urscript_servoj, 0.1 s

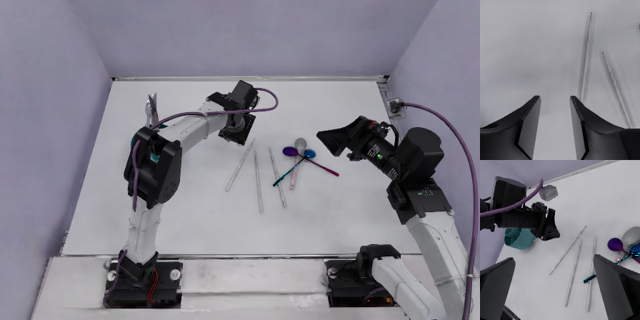R joints 3 45 41 -6 -28 32, 284 -193 287, 84 52 -16, 33 -73 -60, 90. L joints -34 123 103 -46 -8 -8, 410 52 79, 40 -12 -91, -39 -92 -6, 36. Camera -110 43 857, 50 -1 -87, -1 -100 0
servoj([0.0578, 0.7816, 0.7083, -0.0963, -0.4839, 0.5668]) # right
rq_move(2) # right
servoj([-0.5946, 2.1500, 1.7911, -0.8000, -0.1316, -0.1479]) # left
rq_move(152) # left

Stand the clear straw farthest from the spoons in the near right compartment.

servoj([-0.6129, 2.2984, 2.0261, -1.0856, -0.0758, -0.1851]) # left
